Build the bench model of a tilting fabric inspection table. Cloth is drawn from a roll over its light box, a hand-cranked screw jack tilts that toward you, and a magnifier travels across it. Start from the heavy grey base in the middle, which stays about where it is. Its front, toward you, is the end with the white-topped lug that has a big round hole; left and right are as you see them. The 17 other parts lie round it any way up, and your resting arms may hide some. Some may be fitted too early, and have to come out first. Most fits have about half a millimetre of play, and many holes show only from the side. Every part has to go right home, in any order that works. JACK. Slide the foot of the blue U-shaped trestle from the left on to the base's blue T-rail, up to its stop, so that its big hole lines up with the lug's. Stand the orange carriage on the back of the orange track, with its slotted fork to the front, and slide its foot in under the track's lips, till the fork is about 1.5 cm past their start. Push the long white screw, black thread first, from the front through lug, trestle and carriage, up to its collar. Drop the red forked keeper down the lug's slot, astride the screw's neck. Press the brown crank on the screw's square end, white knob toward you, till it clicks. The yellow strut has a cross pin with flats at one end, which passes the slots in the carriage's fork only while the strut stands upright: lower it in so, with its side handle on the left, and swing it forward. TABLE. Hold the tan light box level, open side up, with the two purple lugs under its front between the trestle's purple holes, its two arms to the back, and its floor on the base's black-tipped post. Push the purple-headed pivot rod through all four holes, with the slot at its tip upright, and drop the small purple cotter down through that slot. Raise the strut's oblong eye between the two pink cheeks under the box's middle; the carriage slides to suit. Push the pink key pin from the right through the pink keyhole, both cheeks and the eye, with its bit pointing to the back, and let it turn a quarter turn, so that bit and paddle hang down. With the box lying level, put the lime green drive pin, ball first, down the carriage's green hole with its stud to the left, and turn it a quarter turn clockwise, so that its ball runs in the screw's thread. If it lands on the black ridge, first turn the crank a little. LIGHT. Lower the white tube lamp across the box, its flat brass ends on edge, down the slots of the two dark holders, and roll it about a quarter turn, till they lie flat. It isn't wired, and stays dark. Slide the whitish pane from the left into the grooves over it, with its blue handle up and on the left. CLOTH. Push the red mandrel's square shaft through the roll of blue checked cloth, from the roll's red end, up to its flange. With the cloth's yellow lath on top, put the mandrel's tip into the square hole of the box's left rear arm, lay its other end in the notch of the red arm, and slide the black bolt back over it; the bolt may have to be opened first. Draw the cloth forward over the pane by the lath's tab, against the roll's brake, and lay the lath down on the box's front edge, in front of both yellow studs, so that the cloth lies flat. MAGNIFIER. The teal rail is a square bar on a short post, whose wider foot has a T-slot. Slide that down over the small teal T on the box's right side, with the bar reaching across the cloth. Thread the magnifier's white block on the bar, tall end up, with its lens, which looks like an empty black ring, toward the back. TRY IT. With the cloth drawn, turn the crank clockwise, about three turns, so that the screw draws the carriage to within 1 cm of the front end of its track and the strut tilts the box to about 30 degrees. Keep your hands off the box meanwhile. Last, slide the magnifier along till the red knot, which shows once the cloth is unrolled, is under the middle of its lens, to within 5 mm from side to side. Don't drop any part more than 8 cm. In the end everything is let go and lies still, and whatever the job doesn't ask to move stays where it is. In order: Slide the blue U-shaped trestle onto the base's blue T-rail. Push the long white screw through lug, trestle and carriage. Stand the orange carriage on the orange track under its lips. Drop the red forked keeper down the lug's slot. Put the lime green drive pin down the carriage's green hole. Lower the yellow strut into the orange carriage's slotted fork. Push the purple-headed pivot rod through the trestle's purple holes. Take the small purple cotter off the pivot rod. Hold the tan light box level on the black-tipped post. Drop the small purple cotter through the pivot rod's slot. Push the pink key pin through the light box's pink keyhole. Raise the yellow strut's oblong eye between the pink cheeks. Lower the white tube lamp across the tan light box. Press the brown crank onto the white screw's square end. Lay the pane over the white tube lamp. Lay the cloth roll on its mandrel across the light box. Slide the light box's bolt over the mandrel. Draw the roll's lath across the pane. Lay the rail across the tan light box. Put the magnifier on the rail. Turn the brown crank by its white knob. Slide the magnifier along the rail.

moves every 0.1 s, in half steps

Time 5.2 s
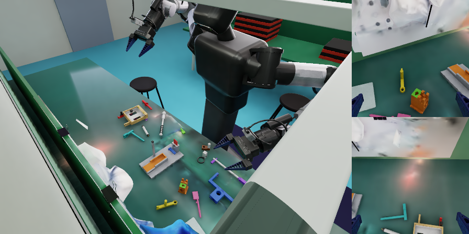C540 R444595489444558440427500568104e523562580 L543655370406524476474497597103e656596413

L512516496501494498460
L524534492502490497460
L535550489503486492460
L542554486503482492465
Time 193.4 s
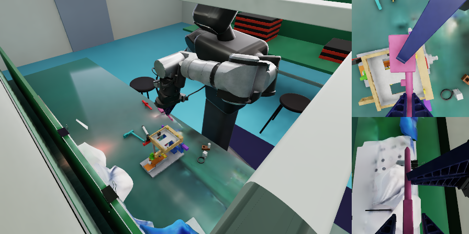C540 R484643433493500400500400500023e524634562 L490644426487597522586500551007e545564370

R501502498500500500470
R500500500500500500484
R500500500500500500491
R500500500500500500491
R500500500500500500491
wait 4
L500500500500500500516
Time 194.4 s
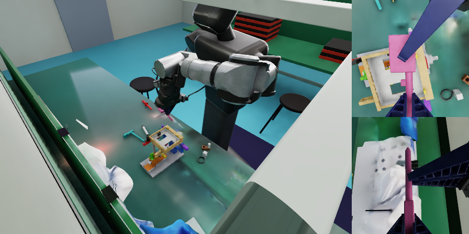C540 R484643432493500400500400500009e524634561 L490644426487597522586500551009e545564370

L500500500500500500516
L500500500500500500511
hold
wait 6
R486512510503498499491 L502484497
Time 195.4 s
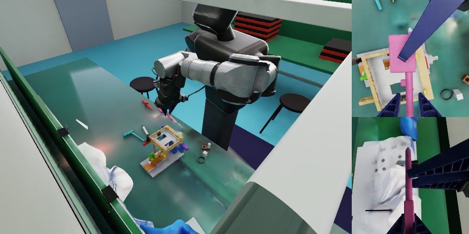C540 R483644433493500400500400500010e524634561 L490643426488597522586499551022e545563369

R472524522507496497491 L504468493
R460538529507494497491 L502468482502500508511
R459546531503492499491 L504480472504500512511
R456548529503494499491 L509488470505500510505
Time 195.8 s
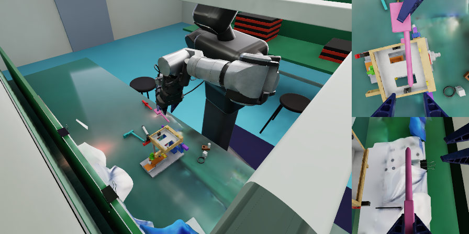C540 R477651438499504400499400496010e522635560 L491638421483596523586503551032e552562365

R453546529498494499491 L509516470506500516500
R453546529492494502491 L507542467507500523500
R453546529490496501491 L516552467507500519500
R450544527491498499491 L520554472509502520500
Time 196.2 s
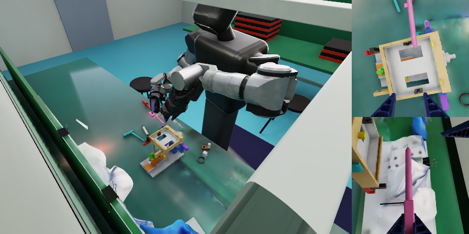C540 R468660444504498400500400502010e518639553 L492645414467590528585515551032e564567358

R445544527494498498491 L519556474508502521500
R447540523494498498491 L523556479507500519500
R454548516498496499491 L523554482509502520500
R463560510504494500491 L526558481508502521500
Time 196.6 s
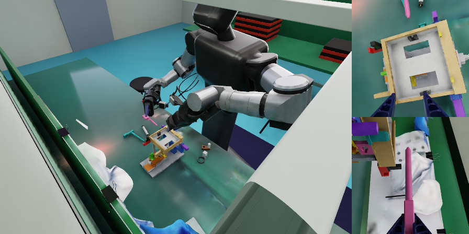C540 R459670448508496400500400504010e509642544 L494656409452581533582528551032e577573353

R471558505504494500491 L526554481507502519500
R487560487504494500491 L525552483510504518500
R500564469507494500491 L521554475512504522500
R507550471507494500491 L518548476511502516500
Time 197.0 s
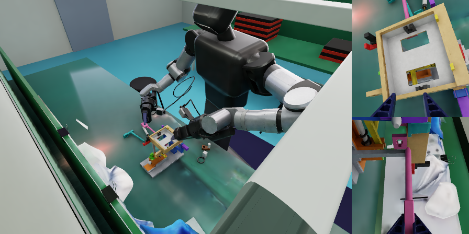C540 R457682445512500401500400500010e501643534 L498666405441570540578537550032e587580351

R503522488 L511550471512502519500
R498504499 L504552467513506527500
L507564462517506525500
L501562465517508525500
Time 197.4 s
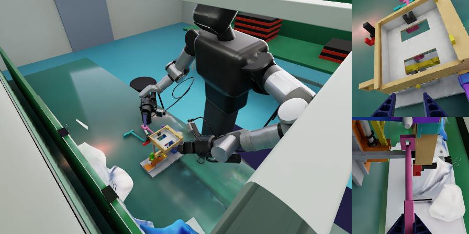C540 R457684444513501401500400499010e500643532 L498676400431551551572547551032e588588351

Re491494506 L496562469513510527500
Re491492506 L497564475513508527500
R502504501 L500564481513508527500e482604524
L500556486511506524500e488602530
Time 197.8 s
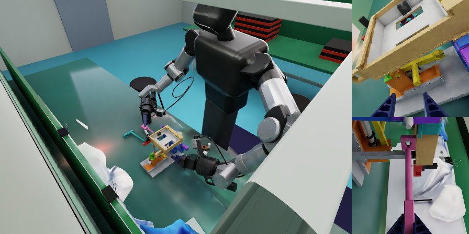C540 R457684444513501401501400499010e499642533 L497687397427530561565556551032e581605354

L495542485508502517500
L489528495505502510500
L486520503503502507500
L487514509503502507500
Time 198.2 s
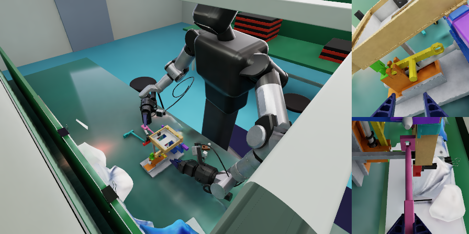C540 R457684444513501401500400499010e499642533 L495693397426521564562559552032e578617359

L491512506501502506500
L492510505
L492508502502500504500e500522514
L492506505e500524514
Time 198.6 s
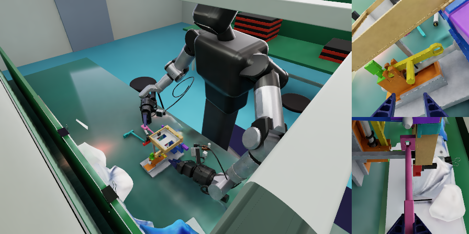C540 R457684444513501401500400499010e499642533 L493695399426518565561560552032e576621362

L494508501502500504500
L493506503
L494506501
hold
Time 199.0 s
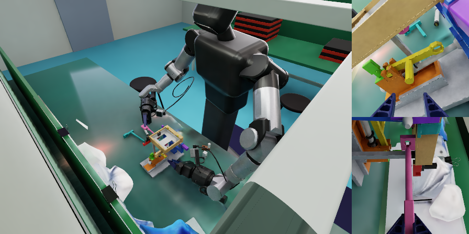C540 R457684444513501401500400499010e498642533 L492696399426517565560560552032e575624364

Re492494505
Re492494505
R506504499
hold
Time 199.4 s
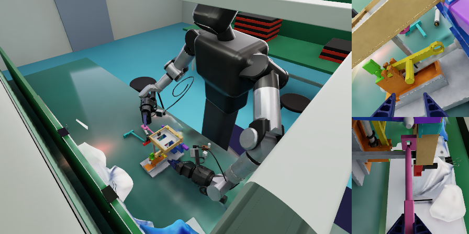C540 R457684444513501401501400499010e498641533 L492696399426517565560560553032e575624364

hold
hold
hold
hold
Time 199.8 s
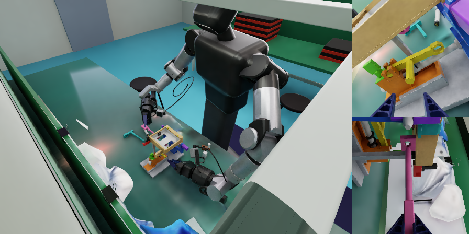C540 R457684444513501401500400499010e498641533 L492696399426517565560560553032e575624364

hold
hold
L490502512
L480504520500498500500
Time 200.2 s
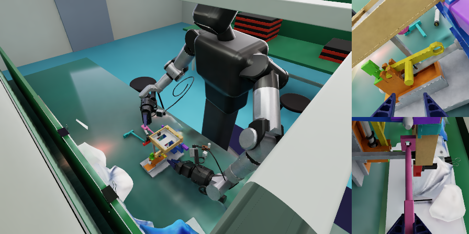C540 R457684444513501401500400499010e498641533 L491697400426517565560560553032e575625365

L476502523498496499500
L485500512
L489498510
L487502506
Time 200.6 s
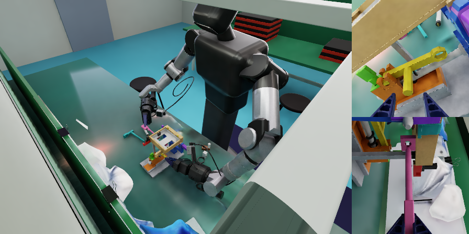C540 R457684444513501401500400499010e498641533 L488697404425518564560560553032e574625365

L485500509
L487502506
L490502505
L490502505
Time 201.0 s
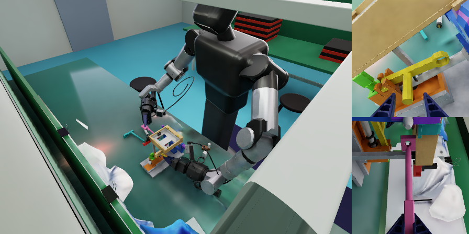C540 R457684444513501401500400499010e498641533 L486698405425518564560560553032e572626366

L488500504
L491500504
L494500501500498500468
L497500498500498500468
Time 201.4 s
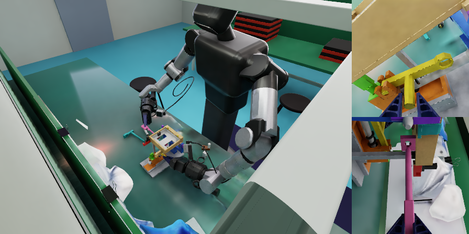C540 R457684444513501401500400499010e498641533 L485698406425518563559560553014e572626367

L500500500500500500483
L500502500500500500490
L500502500500500500490
L502500501500500500490
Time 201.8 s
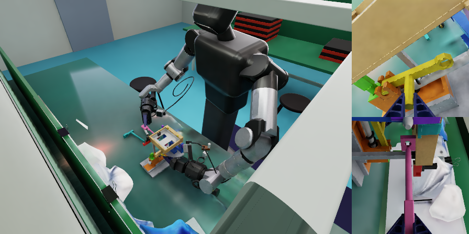C540 R457684444513501401500400499010e498641533 L484698406425517563559560553011e572626367

hold
hold
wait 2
L500496500509500489490
L500492500519502477490
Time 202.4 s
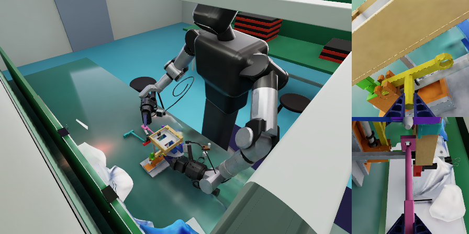C540 R457684444513501401500400499010e498641533 L485697406426518564562553557011e571625366

L498488499520504472490
L498488499519502474490
L498490499521502475490
L498490499522502476490
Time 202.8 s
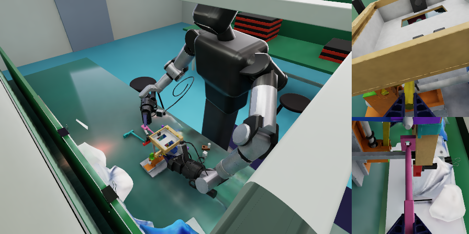C540 R457684444513501401500400499010e498641533 L485695406430521568571529564011e567620364

L498490499519502477490
L497490498521502475490
L498494499511504486490e499502502
Le506506502
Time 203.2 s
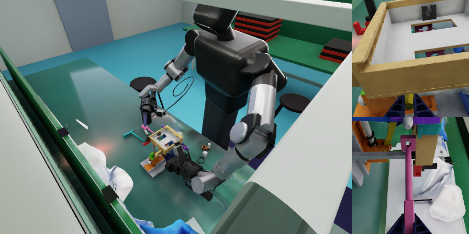C540 R457684444513501401500400499010e498641533 L484693406435522572576513564011e565619364

hold
hold
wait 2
L500498500502500497490
L498498499507500493490
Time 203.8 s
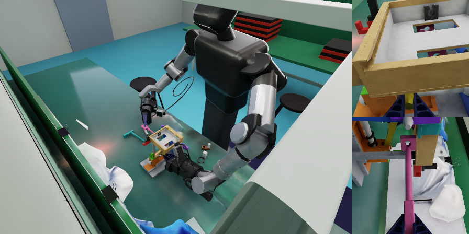C540 R457684444513501401500400499010e498641533 L484693406435522572575510565011e565619364

L498496499508502491490
L498496499508502491490
L498496499509500489490
L498496499509500489490e503506502
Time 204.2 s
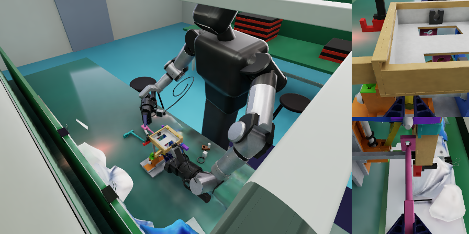C540 R457684444513501401500400499010e498641533 L484692405437522574576500565011e563619365

L497494498512500484490e500506504
L493492496516498482490
L497496498509500489490
hold
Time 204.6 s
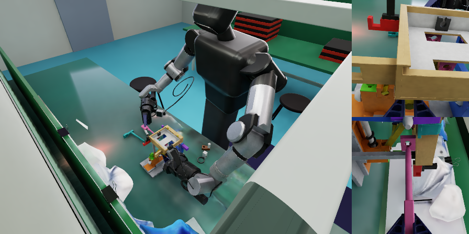C540 R457684444513501401500400499010e498641533 L484691405438522576575488565011e563620366

hold
hold
R502500497
R505502492497500501491
R509502489
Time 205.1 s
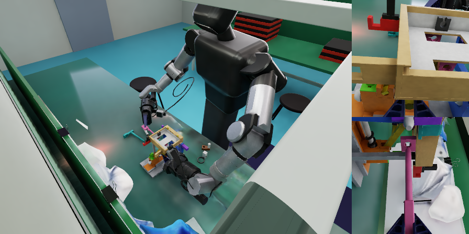C540 R458684443513500401501400500010e498641533 L484691405438522576575488565011e563620366

R509502489
R511502490
R514502490
R523502479
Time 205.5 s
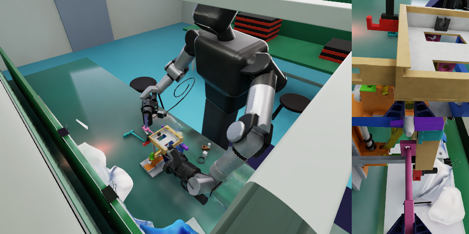C540 R460684441513500401501400500010e499642533 L484691405439522576575488565011e563620366

R531502470
R523500479
R520500484
R522502481
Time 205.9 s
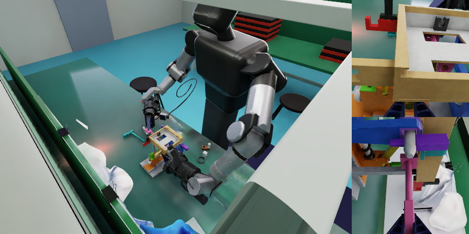C540 R464684436513500401501400500010e502644534 L484691405439522576575488565011e563620366

R523500479
R515500488
R513502491
R514502490
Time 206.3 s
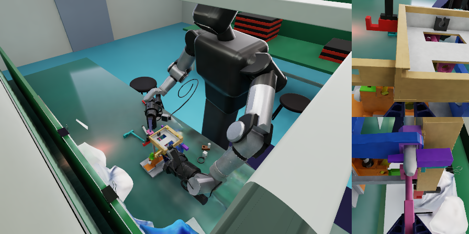C540 R466684434513500401501400501010e504644534 L484691405439522576575488565011e563620366

R510502492
R509500494
R510500492
R510500492
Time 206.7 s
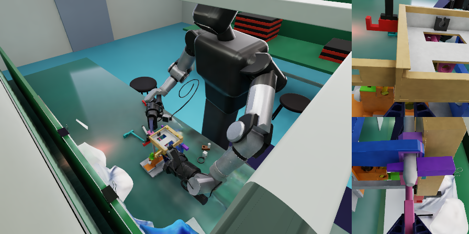C540 R467684432513500401501400500010e505645534 L484691405439522576575488565011e563620366

R510502492
R510502492
R510500492
R508500495
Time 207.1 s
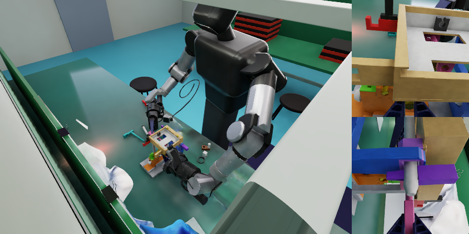C540 R469684431513500401501400500010e505645533 L484691405439522576575488565011e563620366

R504500498
hold
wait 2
R503500495
R505500492501498498491
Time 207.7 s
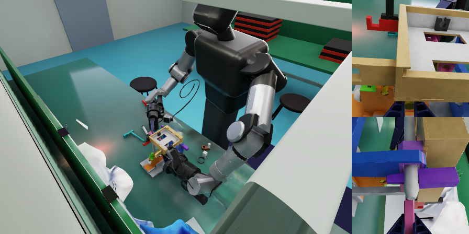C540 R469684431514500401500400500010e506645533 L484691405439522576575488565011e563620366

R504500490
R504498493
R504500493
R503500495
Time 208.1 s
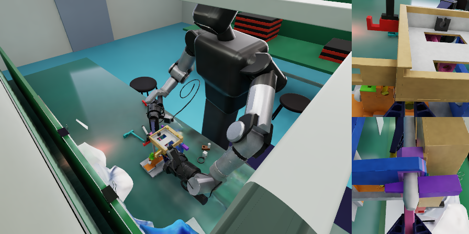C540 R470684429514500401500400500010e506645533 L484691405439522576575488565011e563620366

hold
hold
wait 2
R502500497
R504500493
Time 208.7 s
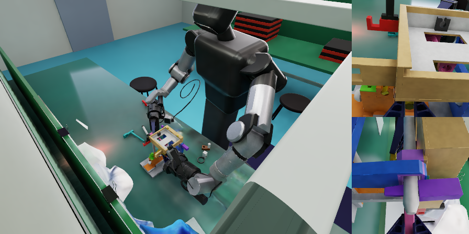C540 R471684429514500401500400500010e506645533 L484691405439522576575488565011e563620366

R504498493
R504500493
R507500493
R504500493
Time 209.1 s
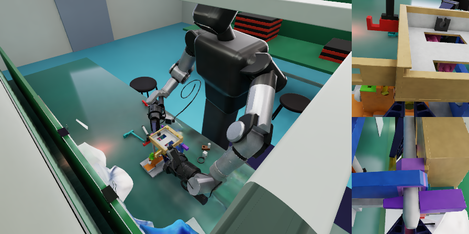C540 R472684427514500401500400500010e507646533 L484691405439522576575488565011e563620366

hold
hold
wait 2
R500500500511500490491
R500502500521500478491
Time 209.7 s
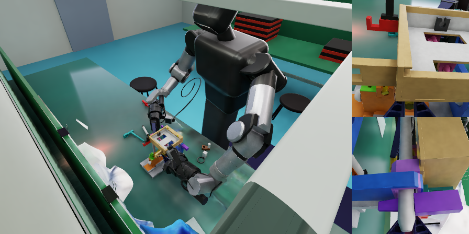C540 R472685427514505401494400495010e506644535 L484691405438522576575488565011e563620366

R502502501525500476491
R503502502525500476491
R503500502525498476491
R503500502525498476491
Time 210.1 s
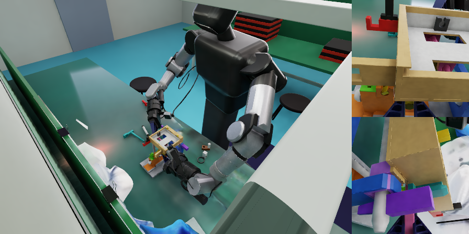C540 R472685427516520403473407476010e499638543 L484691405439522576575488565011e563620366

R503500502525498476491
R503500502525498476491
R502500501527498477491
R502500501527498477491
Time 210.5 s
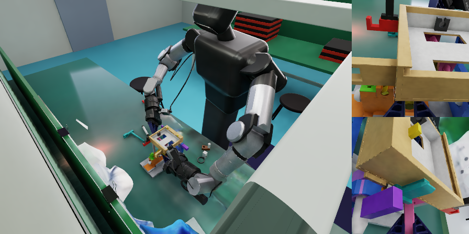C540 R472686428522535409456420459010e487627545 L484691405439522576575488565011e563620366

R502500501525498476491
R502500501525498476491
R502498501525498476491
R502498501525498476491
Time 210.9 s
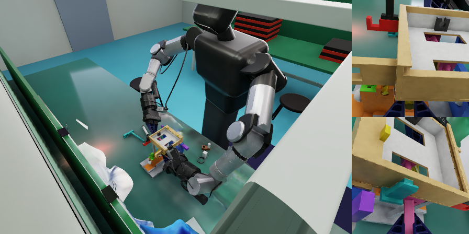C540 R473686428530546416442440446010e476617540 L484691405439522576575488565011e563620366

R502498501525498476491
R502498501525498476491
R502498501526498474491
R500498500526498474491
